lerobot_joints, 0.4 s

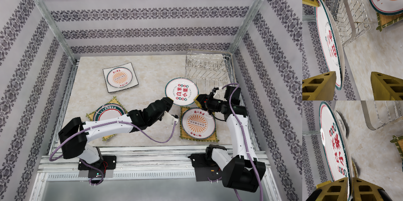R joints -13 57 45 -38 -52 46, 262 -224 201, 54 69 -49, -31 -38 -87, 4. L joints -63 89 60 -2 -20 79, 245 -84 193, 65 -58 -48, -35 34 -88, 41. Camera -160 5 952, 49 0 -87, -2 -100 -1
{"right_j1.pos": -12.6, "right_j2.pos": 57.0, "right_j3.pos": 44.7, "right_j4.pos": -38.0, "right_j5.pos": -51.7, "right_j6.pos": 46.1, "right_grip.pos": 4, "left_j1.pos": -62.6, "left_j2.pos": 88.7, "left_j3.pos": 60.1, "left_j4.pos": -2.2, "left_j5.pos": -19.9, "left_j6.pos": 79.3, "left_grip.pos": 44}

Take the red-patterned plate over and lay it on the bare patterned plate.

{"right_j1.pos": -12.6, "right_j2.pos": 57.0, "right_j3.pos": 44.7, "right_j4.pos": -38.0, "right_j5.pos": -51.5, "right_j6.pos": 46.1, "right_grip.pos": 0, "left_j1.pos": -61.5, "left_j2.pos": 92.2, "left_j3.pos": 62.4, "left_j4.pos": 1.9, "left_j5.pos": -18.9, "left_j6.pos": 80.6, "left_grip.pos": 45}
